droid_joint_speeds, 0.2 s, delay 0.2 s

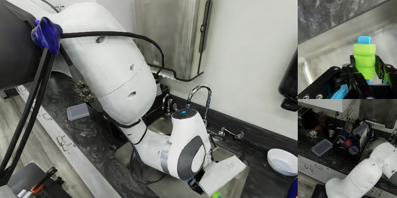R joints -49 34 -2 -118 -46 168 -62, 428 -489 35, 9 -36 -93, -80 52 -28, 35. Camera 71 -457 597, 73 46 -51, 52 -85 -2

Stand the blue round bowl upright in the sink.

[0.01, 0.10, -0.02, 0.06, 0.03, 0.05, 0.01, 1.00]
